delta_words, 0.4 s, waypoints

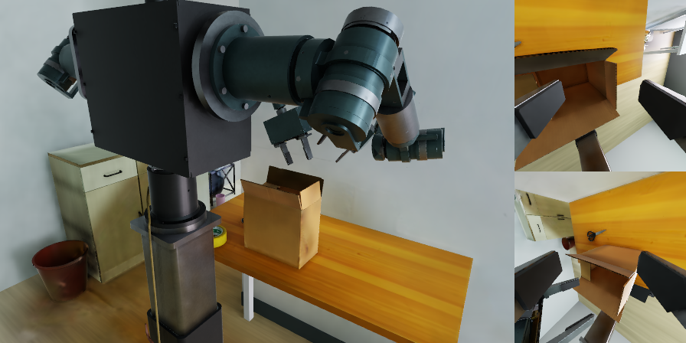R 249 325 1104, -45 82 34, 66 57 -49, 80. L 137 339 1058, 36 90 -25, 64 -43 -63, 80. Base. Camera 685, 0 34 94, 100 0 0

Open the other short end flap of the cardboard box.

R right 0 cw 1 L left 41 down 9 away 132 tipaway 13 cw 10 tipleft 11 open 1 B499500500
